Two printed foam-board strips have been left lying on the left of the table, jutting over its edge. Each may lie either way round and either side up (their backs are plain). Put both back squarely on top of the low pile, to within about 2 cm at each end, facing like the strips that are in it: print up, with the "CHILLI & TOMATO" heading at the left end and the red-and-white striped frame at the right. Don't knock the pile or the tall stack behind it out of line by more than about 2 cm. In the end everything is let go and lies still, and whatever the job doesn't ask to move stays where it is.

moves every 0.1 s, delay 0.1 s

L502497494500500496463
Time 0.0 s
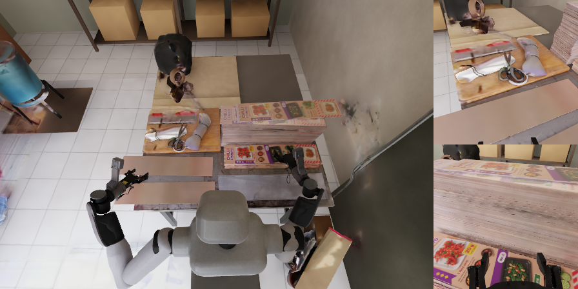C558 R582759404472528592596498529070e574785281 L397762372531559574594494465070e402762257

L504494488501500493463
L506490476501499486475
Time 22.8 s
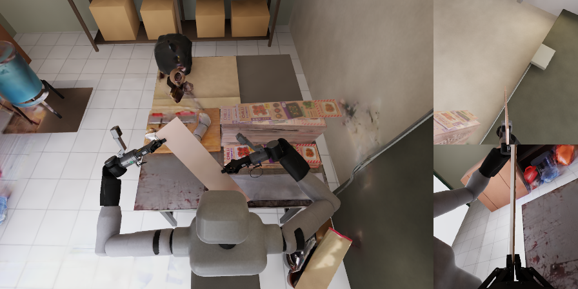C558 R501739362409530473494557582002e614740324 L442701383589467530506443418002e384744285

L497502499500500500532
L494503498500500500532
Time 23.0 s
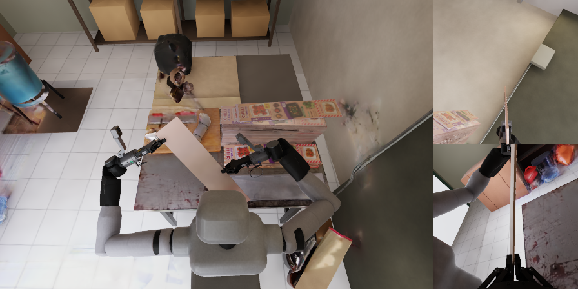C558 R501739361409530472494557582002e614739324 L441701383590467529506444418009e384744285

R502499501502501499498 L485506496500500500524
R505498502503501499498e507488498 L479508494500500500506
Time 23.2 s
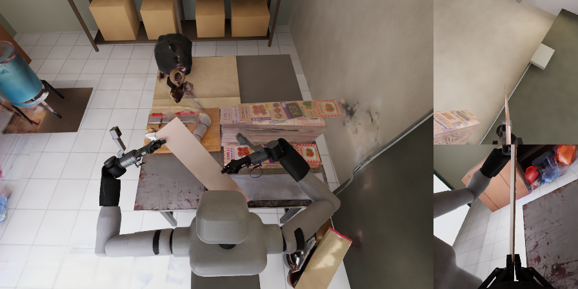C558 R501739361409530472494556582002e615739324 L439702382590466529506444417033e384744284

R516493507508503497498e514480493 L477508494
R527490512513504494498 L479508494
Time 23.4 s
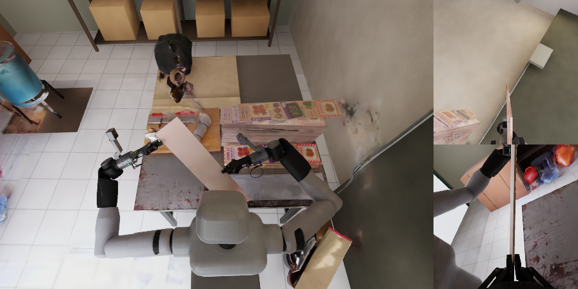C558 R502738362409532474495554584002e616737323 L436703381590466529506445417033e384744283

R540485517521506492498 L487505496e502505497
R549482521526508491498 L494502498e503507500
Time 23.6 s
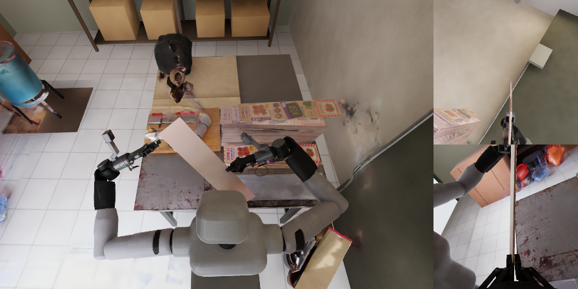C558 R510736365410541483501541591002e621730318 L432705380590467529506444417033e384744282

R555484522528509489498 L498498498
R556488523528509488498 L500497499
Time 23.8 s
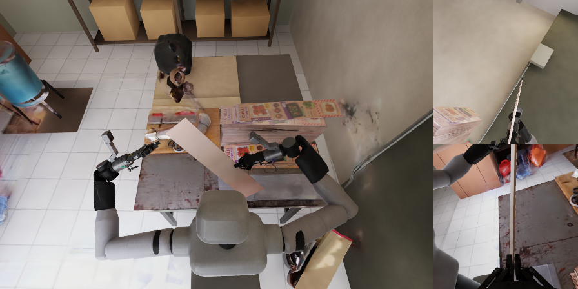C558 R521732369414550497509521597002e625725311 L431705380590467529506444417033e385745282

R555494522528509487498 L501498500
R554499522528510487498 L501498500
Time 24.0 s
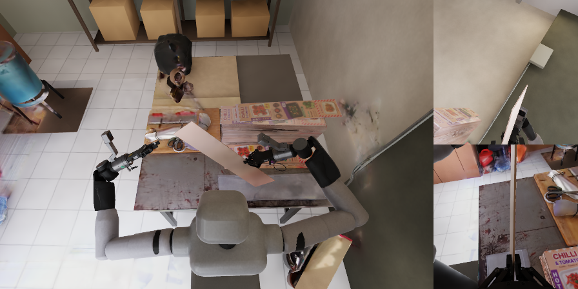C558 R533731373419557513516500599002e629720302 L432704380590467529506444417033e385745282

R553506520528510487498 L501498499
R553514520527510486498
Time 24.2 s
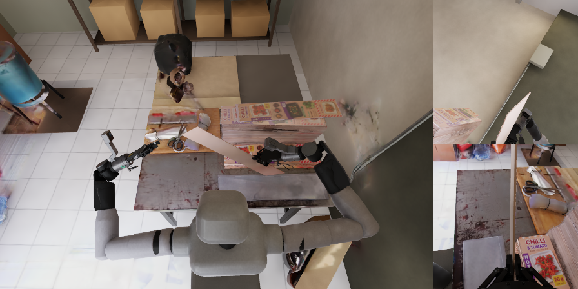C558 R540731377424559526520483596002e631716294 L432704380590467529506444417033e385745282

R551523518525511485498
R549529517524511485498
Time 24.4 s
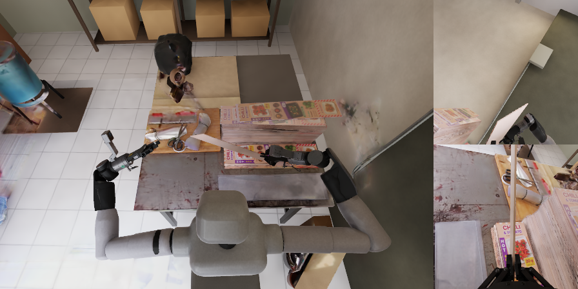C558 R551733381432559544523461589002e631709282 L432704379590467529506444417033e385745282

R547535515523510484498
R545539514523509485498
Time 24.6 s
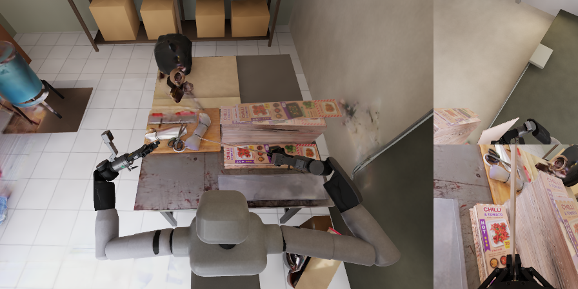C558 R563740386446555564523437574002e629702270 L432704379590467529506444417033e385745282

R540544512521508485498
R538549511520508486498
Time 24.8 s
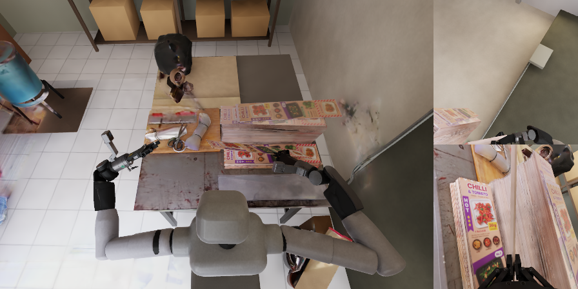C558 R570745389454550573520426564002e628700266 L432704379590467529506444417033e385745282

R534553510520507487498
R532557509518506487498
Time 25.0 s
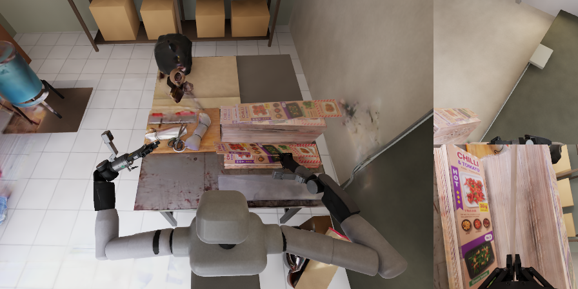C558 R579756393465538586512411545002e628698267 L432704379590467529506444417033e385745282

R525557512514505488498
R520554514511504490498
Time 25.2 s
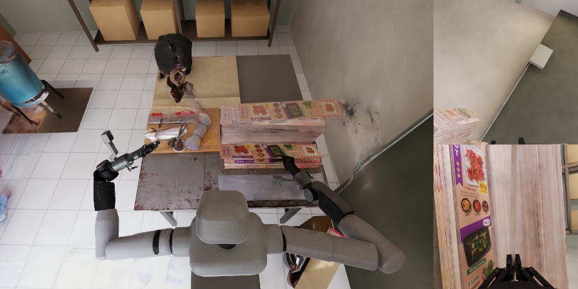C558 R584764395471532590507407535002e629700271 L432704379590467529506444417033e385745282

R511542514507503494498
R507533513504502497498
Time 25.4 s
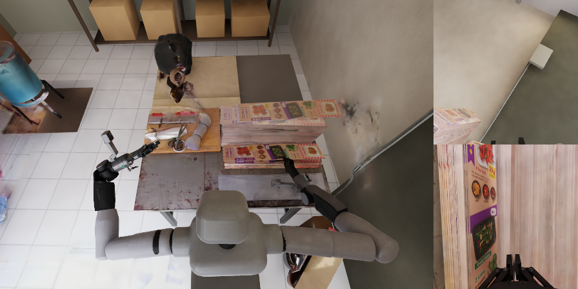C558 R588775398476527593501404528002e631707279 L432704379590467529506444417033e385745282

R501519511
R501512507
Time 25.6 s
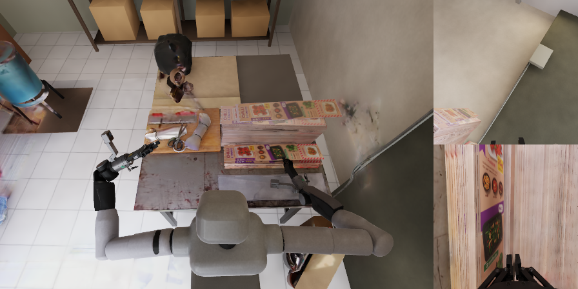C558 R589779401477525594500403526003e631710283 L432704379590467529506444417033e385745282

R500504504
hold
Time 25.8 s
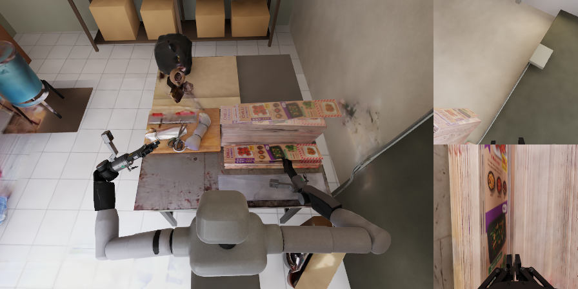C558 R589780401477525594500403526003e632711284 L432704379590467529506444417033e385745282

hold
hold
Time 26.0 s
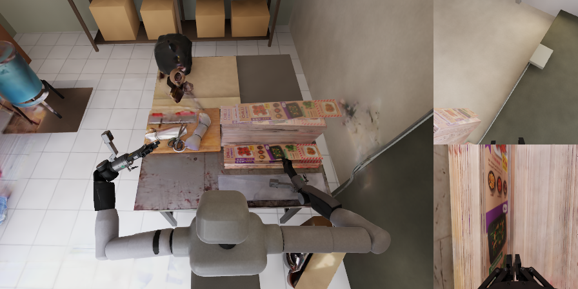C558 R589781402477525594500403526003e632711284 L432704379590467529506444417033e385745282

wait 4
R500501503
R500504506500501500498
R500504504
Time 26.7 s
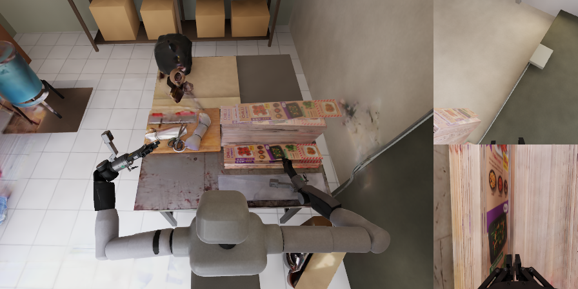C558 R589781403478525594500403525003e632712285 L432704379590467529506444417033e385745282

R500503501
R501502500
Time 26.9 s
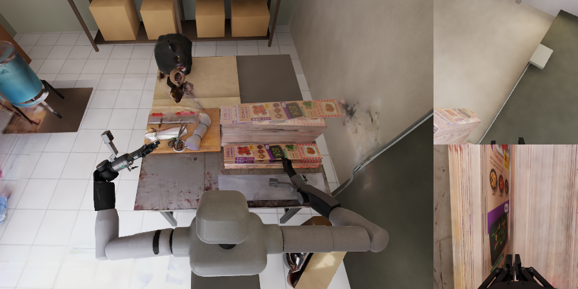C558 R589782403478525594500403525003e632713286 L432704379590467529506444417033e385745282

hold
R499502500495500500520
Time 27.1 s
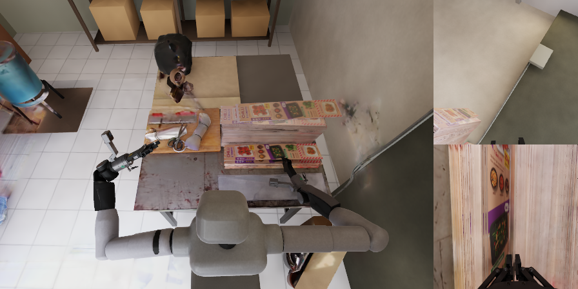C558 R589782403478525594500403525003e632713286 L432704379590467529506444417033e385745282

R499503501490500500520
R500499501481500499515
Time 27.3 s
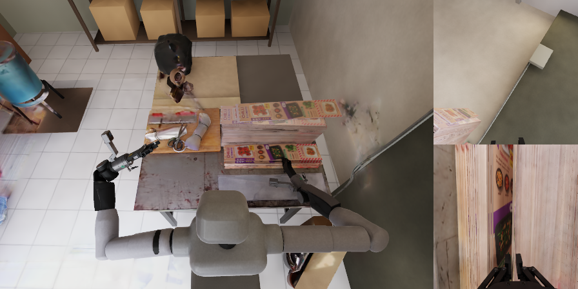C558 R589784403478531593500405531013e632712285 L432704379590467529506444417033e385745282

R501498500473500499500
R500493497478500499500
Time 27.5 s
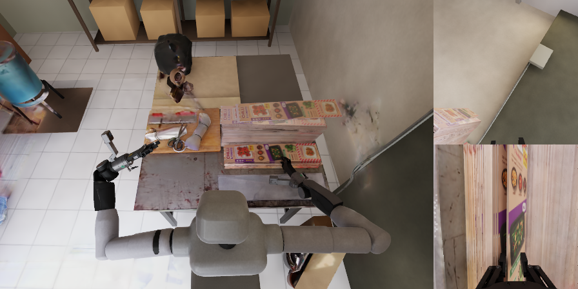C558 R589786402478547585500412548021e632711284 L432704379590467529506444417033e385745282

R500493495485500499500
R500497494492500500500
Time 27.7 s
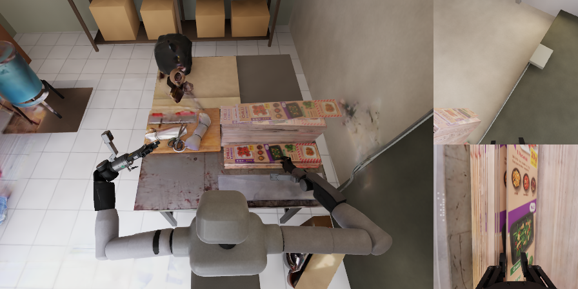C558 R589786401478560577499421561021e632710283 L432704379590467529506444417033e385745282

R501499495497500500500
R501504493
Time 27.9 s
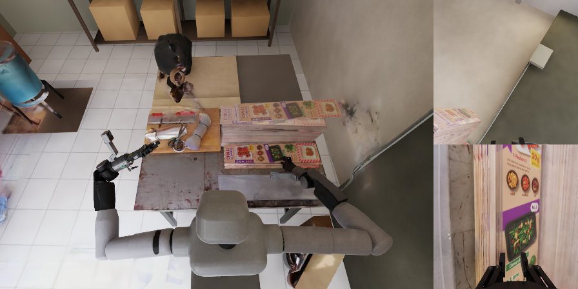C558 R589785400478563574500424565021e631710282 L432704379590467529506444417033e385745282

R500505494
R500505489504500500500
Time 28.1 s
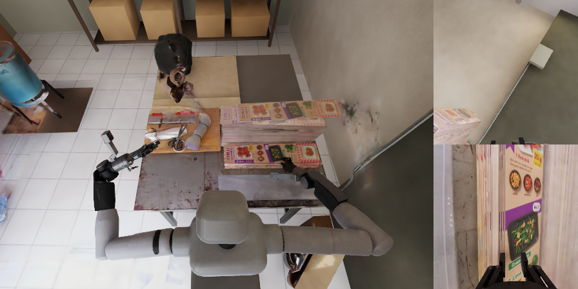C558 R589786399478564574500424565021e631709282 L432704379590467529506444417033e385745282

R501504485508500500500
R502494477510500500512
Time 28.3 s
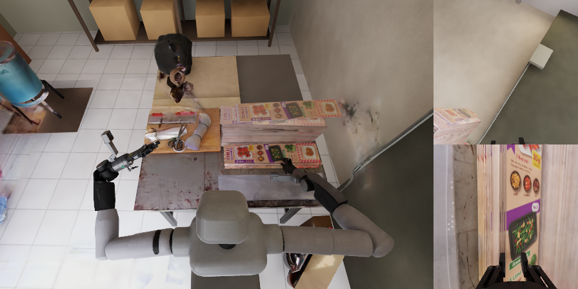C558 R589786397478558578500420559021e631707279 L432704379590467529506444417033e385745282

R502482475513500501512
R501480478513500501508
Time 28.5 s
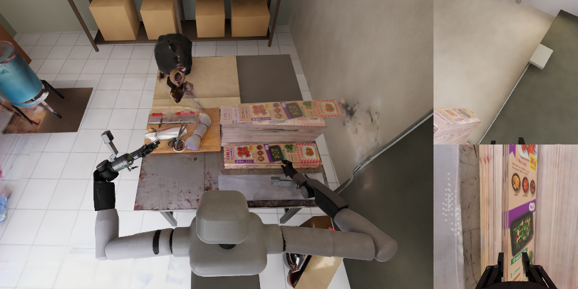C558 R589783394478552583500415553029e631705277 L432704379590467529506444417033e385745282

R502484481511500500500
R501492489505500500500
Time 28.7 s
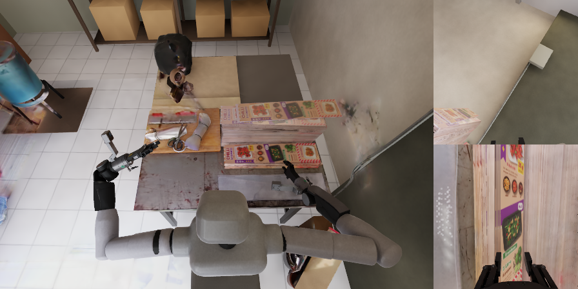C558 R589778390478543588500410544033e629701273 L432704379590467529506444417033e385745282

R501500495
hold
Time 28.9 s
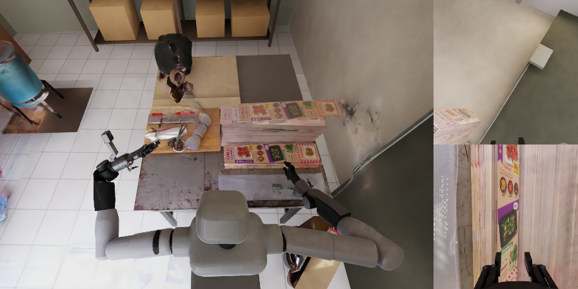C558 R589777388478541589500409542033e629700271 L432704379590467529506444417033e385745282

hold
hold
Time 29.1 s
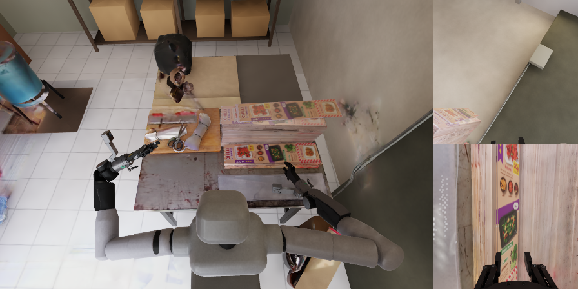C558 R589777388478541589500409542033e629699271 L432704379590467529506444417033e385745282

hold
hold
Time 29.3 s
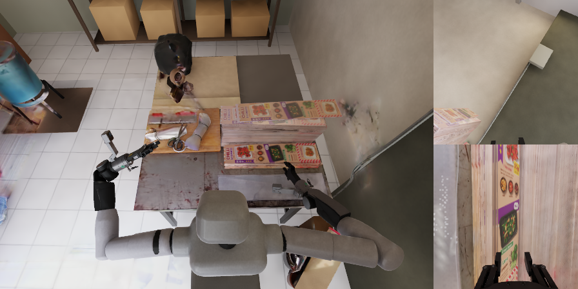C558 R589777388478541589500409542033e629699271 L432704379590467529506444417033e385745282

hold
hold
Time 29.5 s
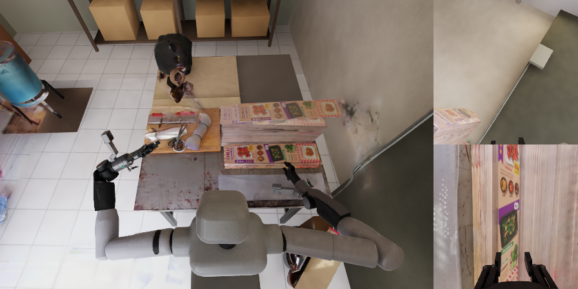C558 R589777388478541588500409542033e629699271 L432704379590467529506444417033e385745282

hold
hold
